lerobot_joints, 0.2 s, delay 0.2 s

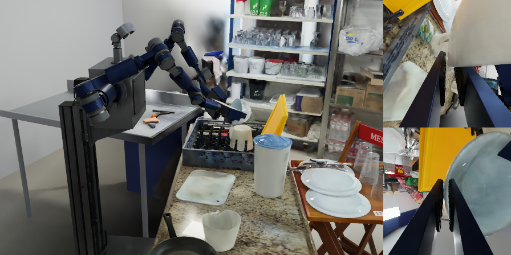R joints 23 111 -48 -72 18 25 -42, 571 77 310, 67 62 -40, -65 75 7, 6. L joints -53 106 107 -121 61 65 59, 515 146 261, 63 -61 -49, 26 -43 86, 9. Camera 521 -1774 918, -10 93 -34, 99 11 0
{"right_j1.pos": 23.2, "right_j2.pos": 111.3, "right_j3.pos": -47.6, "right_j4.pos": -72.2, "right_j5.pos": 17.6, "right_j6.pos": 24.6, "right_j7.pos": -42.2, "right_grip.pos": 6, "left_j1.pos": -53.4, "left_j2.pos": 106.1, "left_j3.pos": 106.8, "left_j4.pos": -120.9, "left_j5.pos": 61.5, "left_j6.pos": 64.6, "left_j7.pos": 59.3, "left_grip.pos": 11}

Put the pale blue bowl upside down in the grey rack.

{"right_j1.pos": 23.3, "right_j2.pos": 111.5, "right_j3.pos": -47.6, "right_j4.pos": -72.2, "right_j5.pos": 17.7, "right_j6.pos": 24.9, "right_j7.pos": -41.6, "right_grip.pos": 41, "left_j1.pos": -53.4, "left_j2.pos": 106.2, "left_j3.pos": 106.6, "left_j4.pos": -121.0, "left_j5.pos": 61.3, "left_j6.pos": 64.7, "left_j7.pos": 58.8, "left_grip.pos": 0}
